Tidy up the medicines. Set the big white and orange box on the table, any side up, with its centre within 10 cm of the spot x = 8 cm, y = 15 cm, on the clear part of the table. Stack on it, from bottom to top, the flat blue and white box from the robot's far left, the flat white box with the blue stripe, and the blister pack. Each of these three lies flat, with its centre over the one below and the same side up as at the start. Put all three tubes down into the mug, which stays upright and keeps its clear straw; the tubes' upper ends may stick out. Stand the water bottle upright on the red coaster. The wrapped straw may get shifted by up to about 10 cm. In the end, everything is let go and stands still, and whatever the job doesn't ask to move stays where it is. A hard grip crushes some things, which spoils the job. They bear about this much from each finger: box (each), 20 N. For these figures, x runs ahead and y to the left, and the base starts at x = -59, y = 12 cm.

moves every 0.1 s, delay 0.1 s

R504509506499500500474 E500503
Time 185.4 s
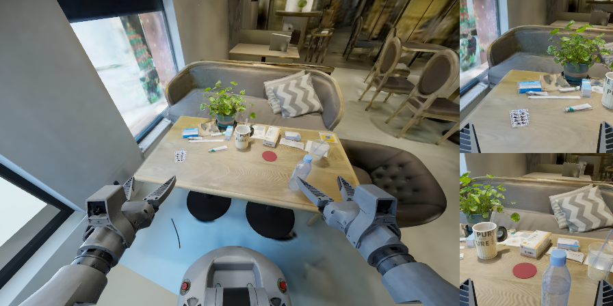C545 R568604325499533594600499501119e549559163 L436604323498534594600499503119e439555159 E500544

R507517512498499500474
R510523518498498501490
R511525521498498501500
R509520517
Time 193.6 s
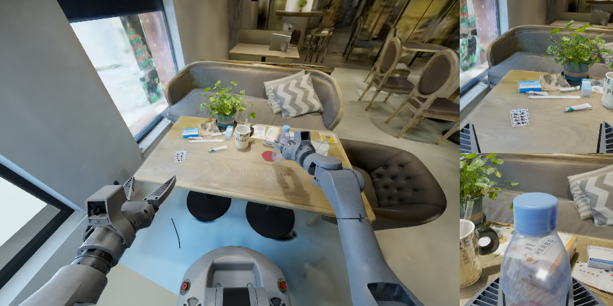C545 R562631402491543590600501509063e560605244 L436604323498534594600499503119e439555159 E500544

R490502530
R488500533
R494496521
R496502515
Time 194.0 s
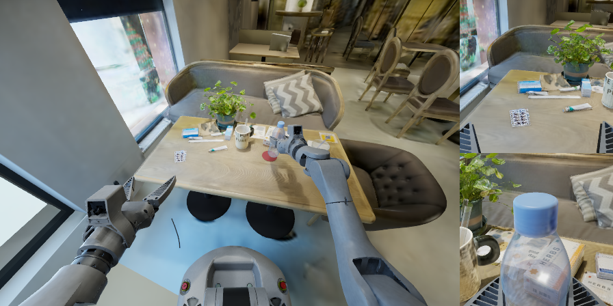C545 R559632412491543590600501509063e558604252 L436604323498534594600499503119e439555159 E500544

R495508514
R495509513500499500500
R496506512
R498503508
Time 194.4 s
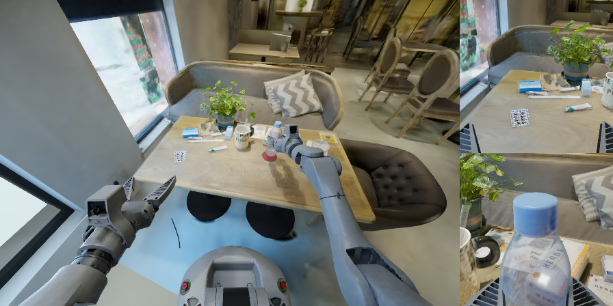C545 R557636417491543590600501509063e557603256 L436604323498534594600499503119e439555159 E500544

R499503504
R499504502
R498505502
R498505502
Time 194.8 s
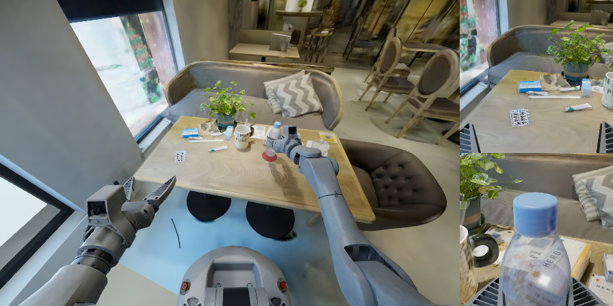C545 R557637418491543590600501509063e557603257 L436604323498534594600499503119e439555159 E500544

R498504501
R498504501
R498504501
R499503501
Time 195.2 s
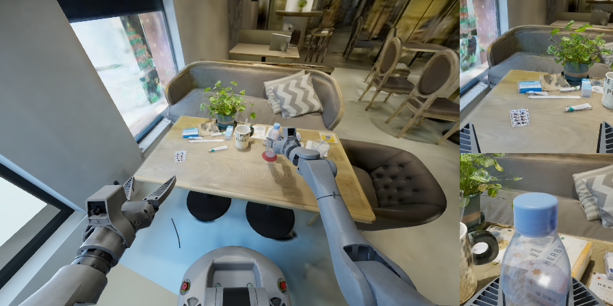C545 R557639419491543590600501510063e557603257 L436604323498534594600499503119e439555159 E500544

hold
hold
R499498501
R499498501
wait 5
R499500500501500500530
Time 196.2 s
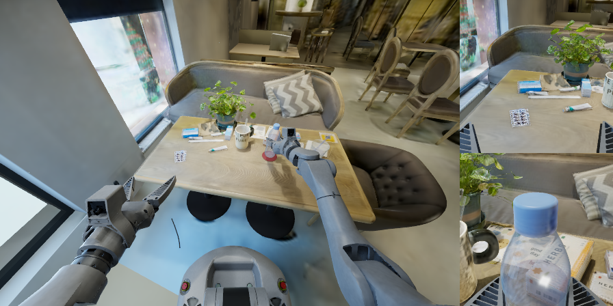C545 R557640419491543590600501510063e557603257 L436604323498534594600499503119e439555159 E500544

R499500500501500500530
R500504498499500500517
R501505497
R501504498
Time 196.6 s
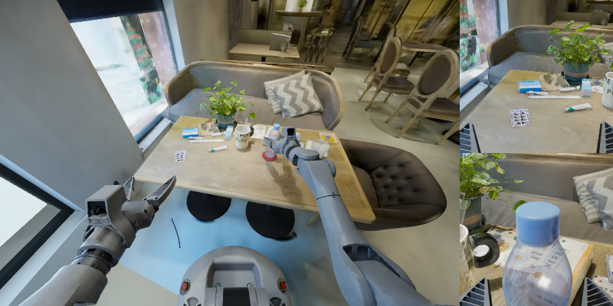C545 R556639419491542590600501510090e557603257 L436604323498534594600499503119e439555159 E500544

hold
hold
R501499487
R503497474
R505497466500500501500
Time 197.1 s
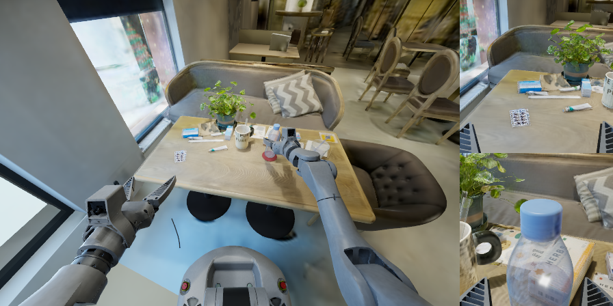C545 R556639416490542590599501510090e557603254 L436604323498534594600499503119e439555159 E500544

R506497463500499501500
R505497465
R507494466500497500500
R507490466501496500500
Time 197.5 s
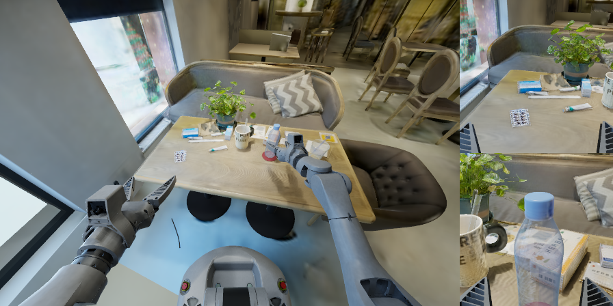C545 R558636403488541591599502512090e560605242 L436604323498534594600499503119e439555159 E500544

R509489466501496499500
R510479466501495500500
R515468467502495500500
R519461473502494500500
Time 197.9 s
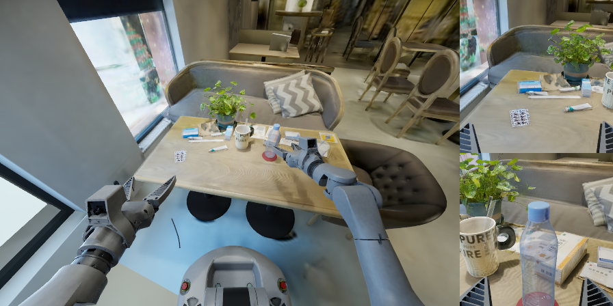C545 R561627390482538591598501519090e566605231 L436604323498534594600499503119e439555159 E500544

R521460479502494500500
R522463486502495500500
R520467488502495500500
R517472492501496500500
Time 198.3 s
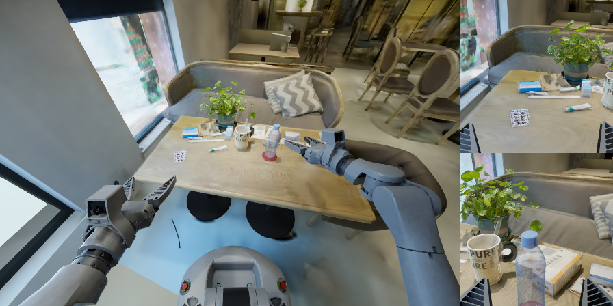C545 R570611383475535590596502527090e576604228 L436604323498534594600499503119e439555159 E500544

R513477494501496500500
R507485497
R503493500
R500496501
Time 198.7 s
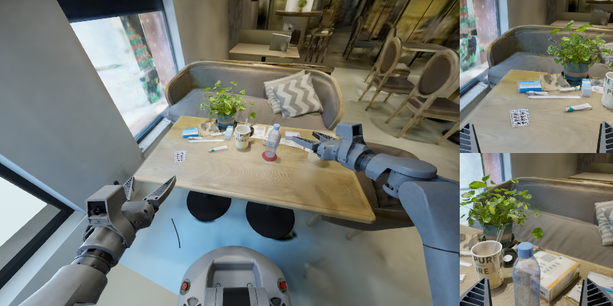C545 R574605380471534589595501531090e581602229 L436604323498534594600499503119e439555159 E500544

R501497501
R501497501
R501497501
R501497500
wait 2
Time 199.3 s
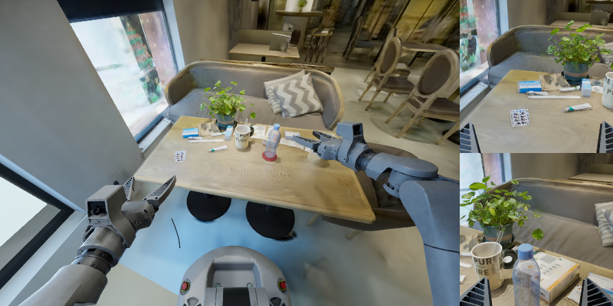C545 R574604381471534589595501531090e581602229 L436604323498534594600499503119e439555159 E500544

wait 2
B505502497
B509503495
B514505493
B518507493
B520507492
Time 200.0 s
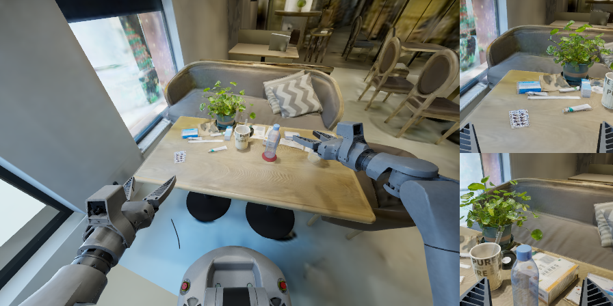C545 R577603381471534590595501530090e582601230 L438603325499534594600499502119e439554161 E500544

B520508491
B521508491
B520508491
B521508491
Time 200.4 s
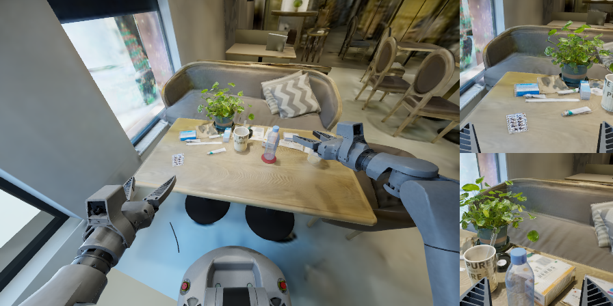C545 R579603379471534590595501530090e585602228 L440603323499534594600499502119e442554158 E500544

B521508491
B521508491
B521508491
B520508491
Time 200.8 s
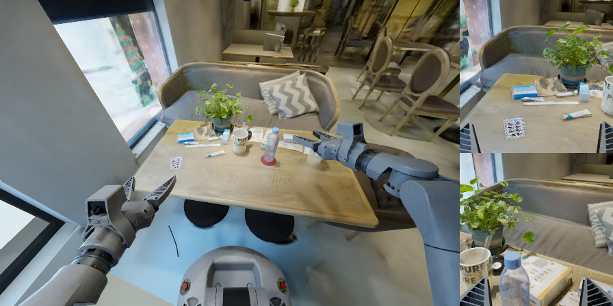C545 R578602382470534589595501531090e585601231 L440602325498534594600499503119e443553160 E500544

B520508492
B520508492
B520508492
B521508491
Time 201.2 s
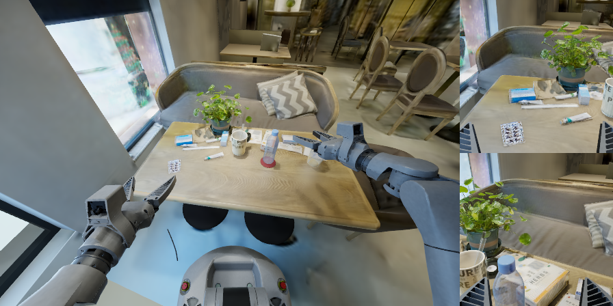C544 R576602384471534589595501531090e583600232 L438602327498534594600499503119e440553162 E500544

B521508491
B521508491
B521508491
B520508491
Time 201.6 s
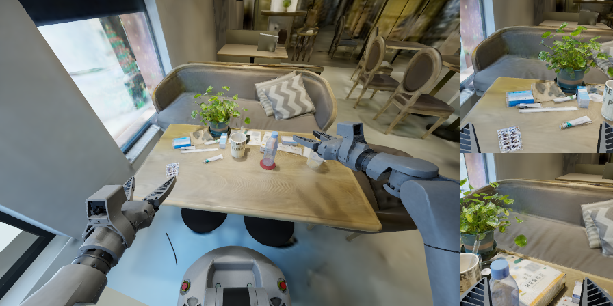C545 R578604384470534589595501531090e585602232 L439604326498534594600499503119e443555162 E500544

B520508491
B520508491
B520508491
B521508492
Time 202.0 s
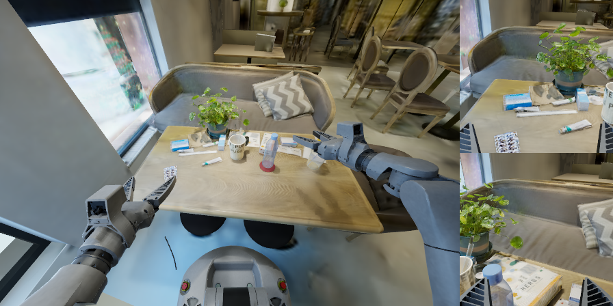C544 R579601382472534590596501529090e583600230 L440601327500534594600499500119e439553163 E500544

B521508492
B521508491
B521508491
B520508491
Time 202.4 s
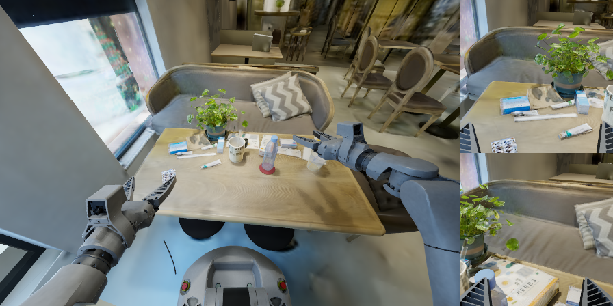C545 R577598382471534589595501531090e583597230 L438599325498534594600499502119e441550161 E500544

B520508491
B520508492
B520508492
B520508491
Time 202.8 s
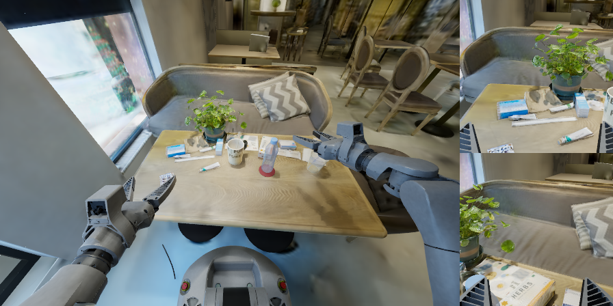C545 R578605379472534590596501530090e582603227 L439605324499534594600499501119e439556159 E500544

B521508491
B521508491
B521508491
B521508491
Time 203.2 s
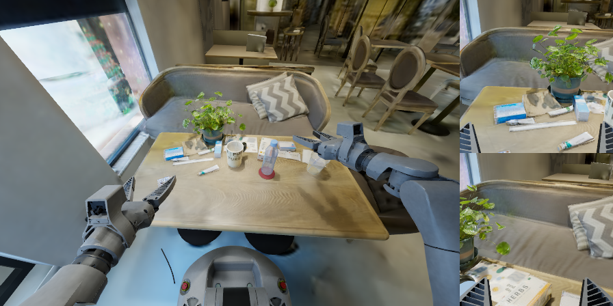C545 R579603384472534590596501529090e583602232 L440604329500534594600499501119e440555165 E500544

B520508491
B520508491
B520508492
B520508492
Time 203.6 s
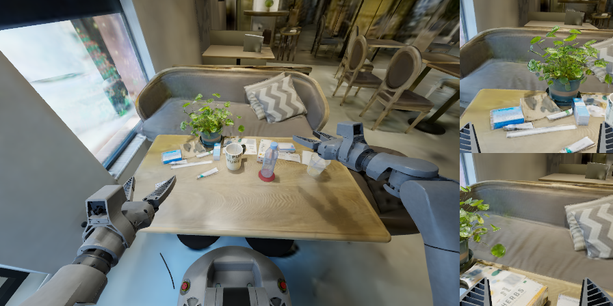C544 R577601384471534590595501530090e583600232 L439601327499534594600499502119e441552163 E500544

B520508491
B520508491
B520508491
B521508491
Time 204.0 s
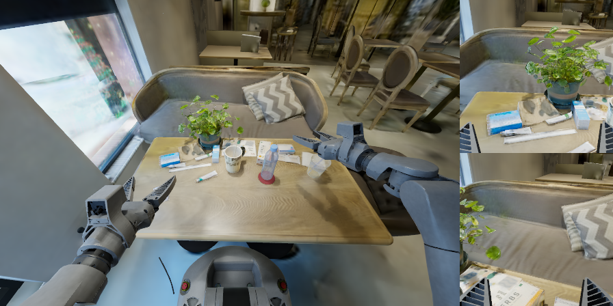C544 R575600383471534590595501530090e581598231 L436600327499534594600499502119e438551162 E500544

B521509491
B521509491
B521509492
B520508492
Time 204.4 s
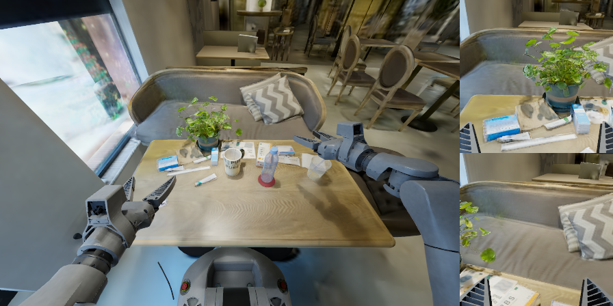C544 R577602385471534590595501530090e583601234 L439602329499534594600499502119e440553165 E500544

B520508491
B520508491
B520508491
B520508491
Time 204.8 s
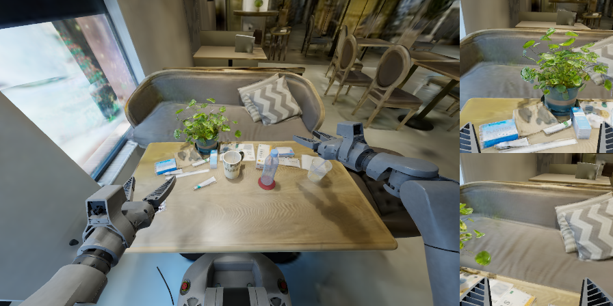C545 R579603387471534590595501530090e585601236 L441603332499534594600499502119e442554167 E500544

B520508492
B520508492
B520508491
B521508491
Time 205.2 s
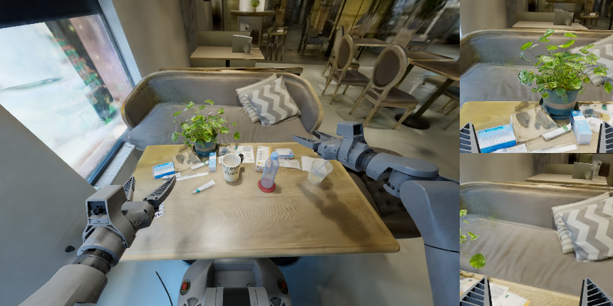C544 R578603384471534590595501530090e584602232 L439603328499534594600499502119e441554163 E500544

B521508491
B516507494
B511505496
B506504498
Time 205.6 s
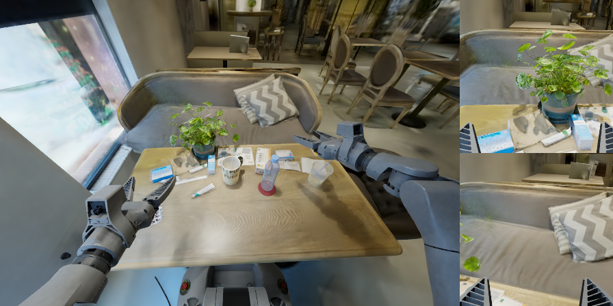C545 R578602380471534590595501530090e584601228 L440603324499534594600499502119e441554159 E500544

hold
hold
hold
hold
R497504501497498499513 L496504505496503500476
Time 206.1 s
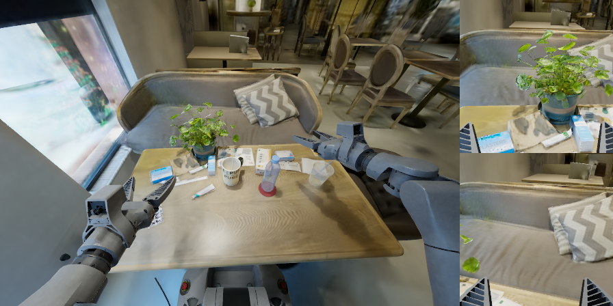C545 R578602380471534590595501530090e585601229 L440603324499534594600499502119e441555160 E500544

R494507503495495498513 L493509510493507500476
R490511505492493498507 L492509518491511500491
R488514506490492497500 L490510522489513500500
R486515508489493495500 L490508526488514501500
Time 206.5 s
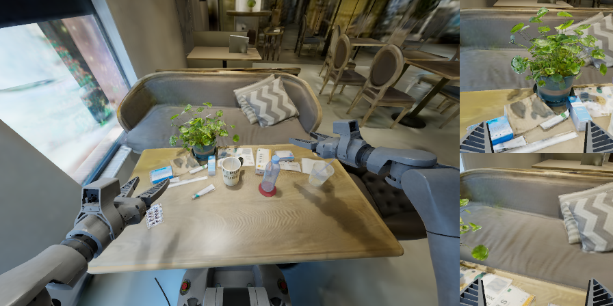C545 R575606381466543584593502537101e590599235 L435609327509547588600498491094e433564168 E500544

R486516509488493494500 L489508527488514502500e433540572
R486516509487495494500 L487509528489514504500e427516573
R488515510487498494500 L485511527488515505500
R487514511488501494500 L484511525488515506500
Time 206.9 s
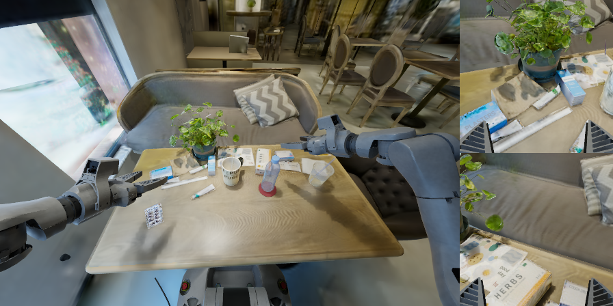C545 R569614382462558572590503544101e597595248 L432614334522561576597497474094e411578190 E500544

R487513512488503494500 L481511526488514507500
R486512512488506495500e532460544 L483513524488514507500
R494518511485509493500e530455548 L481512524488514508500e456438558
R496520510483512492500e516458553 L481511524489514509500e466430558
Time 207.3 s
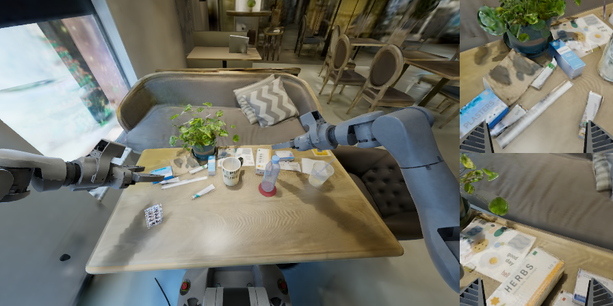C544 R560622385467571562590505543101e601587265 L426622344533577555588496453094e387564219 E500544

R499518512483515492500e500465556 L476511525490514510500
R500515513483518493500e486473554 L478510525490514510500
R498514512483519494500e478477551 L477506528491514511500
R495512511484519495500e492468545 L474497534494513511500
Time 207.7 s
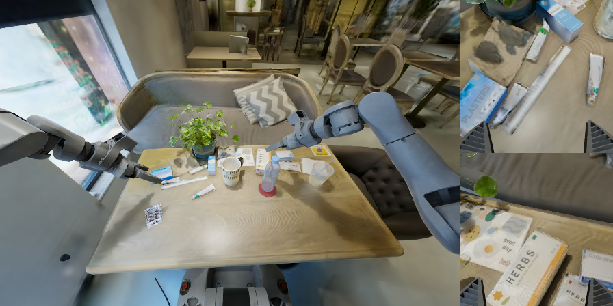C544 R556629387478582553595506530101e602579278 L421633349532589531577495436094e378540243 E500544

R494510511486519496500e510452540 L472493540495514512500e509495559
R504502518490520497500e519443535 L473494545495516513500e514505564
R509496522493520498500e514443532 L480496546494518513500e519504569
R508491523495518498500e504451529 L484494547494518513500e523498567
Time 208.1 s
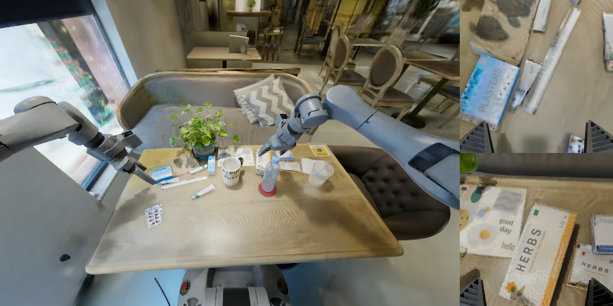C544 R550639386490592537599507510101e602566290 L411640355523596515565496424094e381536262 E500544

R505487524498515499500 L487492544496516512500e524493558
R499488519500509500500 L495486538500510507500
R497496510499507500500 L496493525500507505500
R498500506498506500500 L495500516499507505500
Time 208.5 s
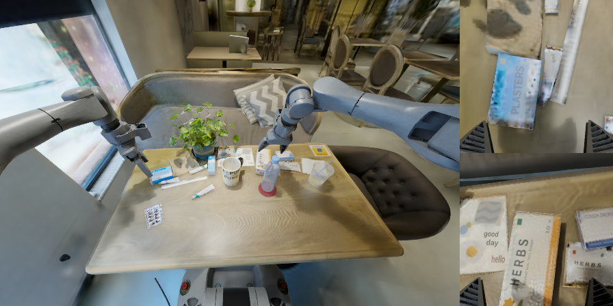C544 R551638390497595532599506492101e602553298 L406642366511599504550498414094e389535282 E500544

R498498507499505501500 L495499515500506505500
R499500505499504500500 L495499513500505504500
R501502502499503500500e499487506 L498499508499503502500
R500499504499503500500e500485506 L498498507500502502500
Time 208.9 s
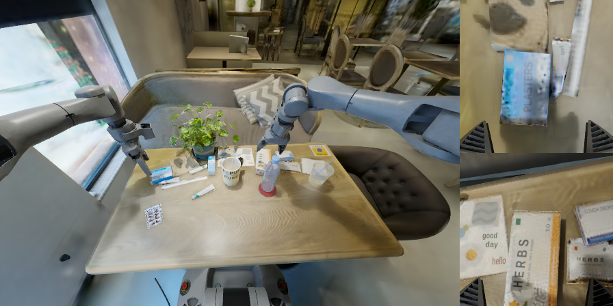C544 R550640391498595530599507486101e600550301 L404643370505600501544499410094e393533288 E500544

R500495507500503500500 L499499507500502502500
R499496506500503500500 L498502505499503502500e508488511
R499501502499503500500 L497501506499503503500e509486512
R500502501499503500500e499487505 L497493513501503502500
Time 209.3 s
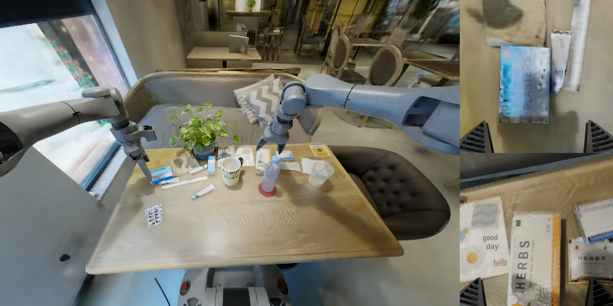C544 R549639392498596529598507483101e600547302 L403645370501600498541498409094e396531292 E500544

R501502501e501483505 L500497509501502501500
R500492509 L500500503
R500495506 L499500502e502494503
L498499501e502494503
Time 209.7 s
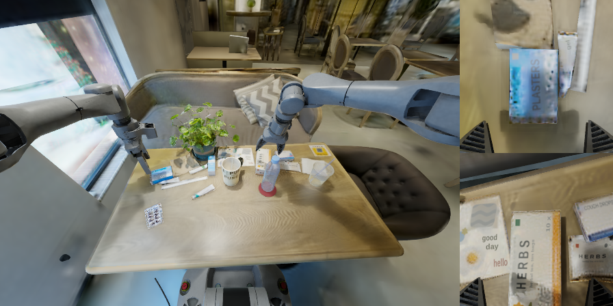C544 R549639392499596528598507481101e600543304 L403644373500600499539499408094e397529294 E500544

R502501501 L500495505
L501498502
hold
hold
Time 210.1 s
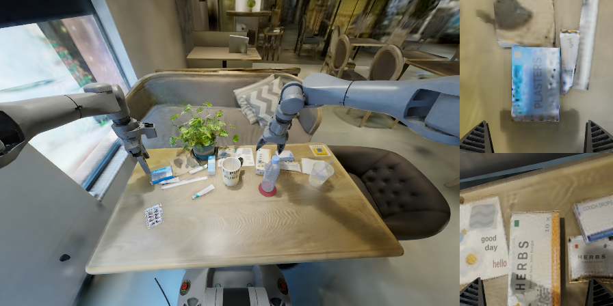C544 R549640392499596528598507480101e599544304 L402644373500600499539500408094e398527294 E500544

hold
R499511507
R498523514
R498534511499498500500
R497535507
R498529503
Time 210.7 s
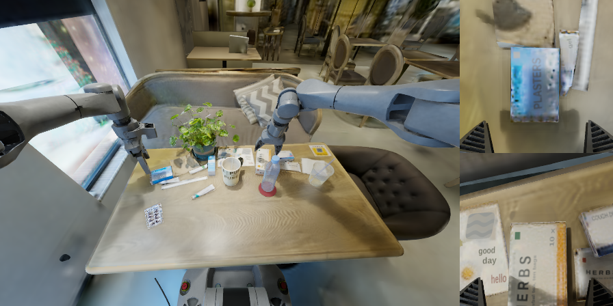C544 R549648399498596529598508481101e593546306 L402644373500600499539499408094e398527294 E500544

R498524499e489505503
R499522497e493503502
R498513502
R498510502501499500500
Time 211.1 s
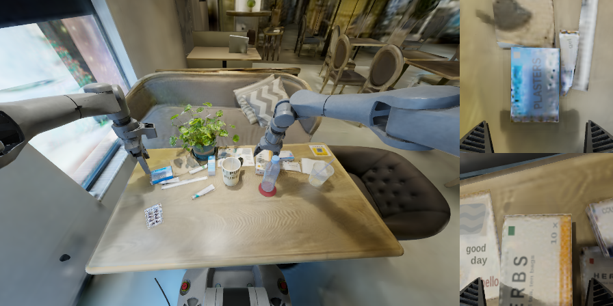C544 R548657399498596528598507482101e589549307 L402644373500600499539499408094e398527294 E500544

R500510499
R500510497
R501509498
R501509497
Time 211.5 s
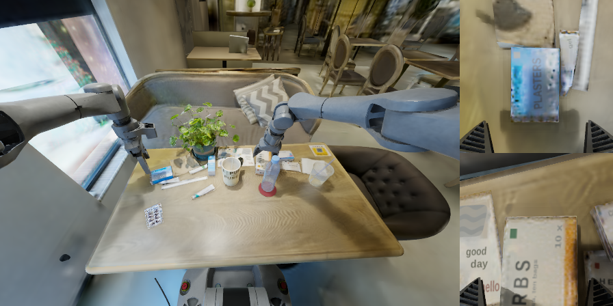C544 R548659400498596529598508482101e588550307 L402644373500600499539499408094e398527294 E500544

R501509497
R500510497
R500510497
R501507497
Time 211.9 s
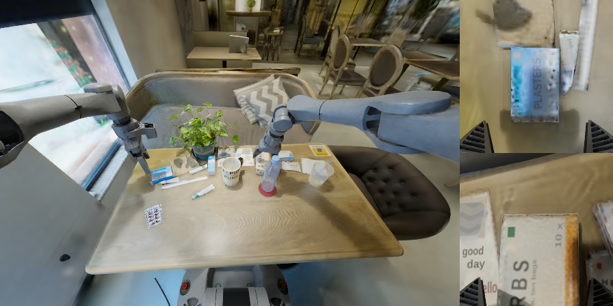C544 R548662400498596529598508482101e587552307 L402644373500600499539499408094e398527294 E500544

R501504497
R501503498
R501503498
R501503497
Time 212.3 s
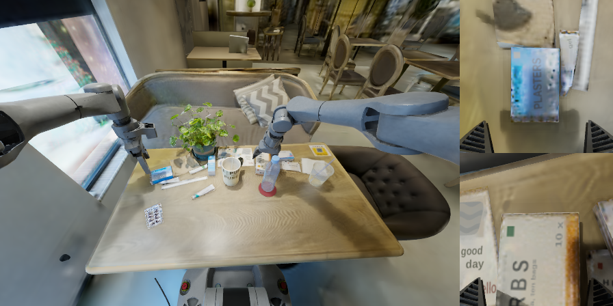C544 R548663400498596529598508482101e586552307 L402644373500600499539499408094e398527294 E500544

R501503497
R500503498
R500502498
hold
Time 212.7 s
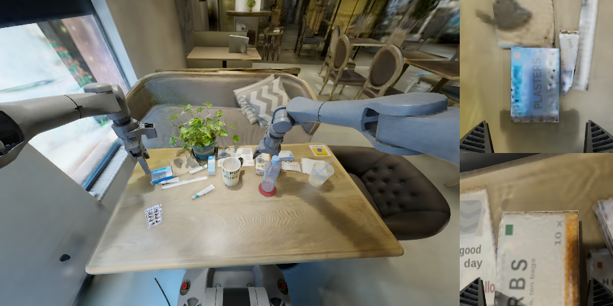C544 R548663400498596529598507482101e586552307 L402644373500600499539499408094e398527294 E500544

hold
hold
hold
R501500500500500500495
R501500500500500500495
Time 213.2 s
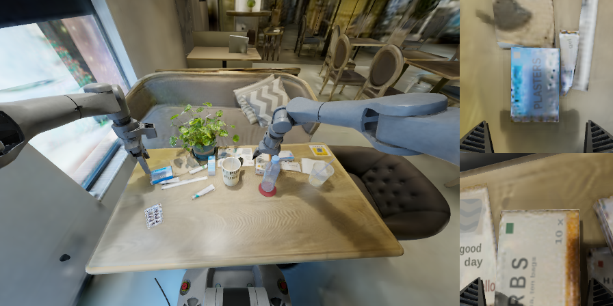C544 R548663399498596528598507482101e586552307 L402644373500600499539499408094e398527294 E500544

R500500500500500500494
R500500500500500500494
R500500500500500500494
R500500500500500500494
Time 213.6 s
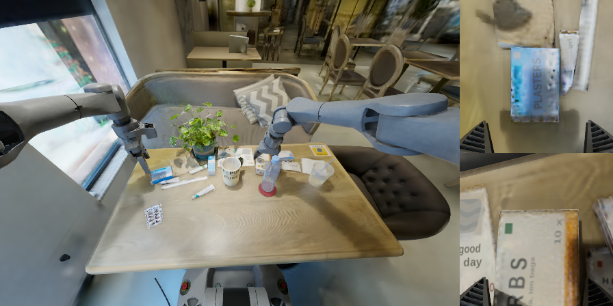C544 R548663399498596528598507482091e586552307 L402644373500600499539499408094e398527294 E500544

R500500500500500500494
R500500500500500500494
R500500500500500500494
R500500500500500500495
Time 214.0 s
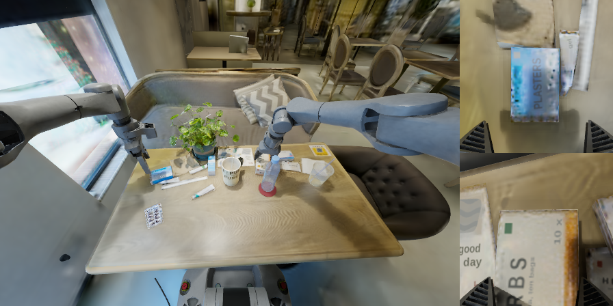C544 R548663399498596528598507482082e586552307 L402644373500600499539499408094e398527294 E500544

hold
hold
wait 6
R500485500500499500495
R499471500500498500495
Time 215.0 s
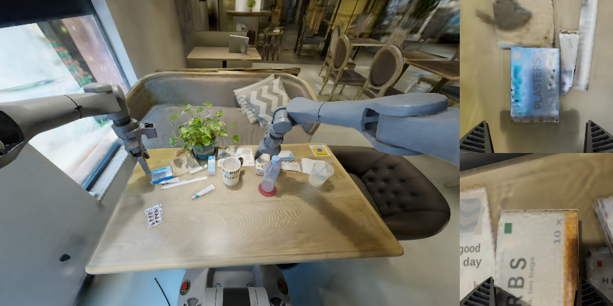C544 R548663399498596528598507483079e587552307 L402644373500600499539499408094e398527295 E500544

R496460502500495500495
R494457503501492501508 Le503491504
R493457503501491501500 Le504488505
R496471504501495501500 L499492508
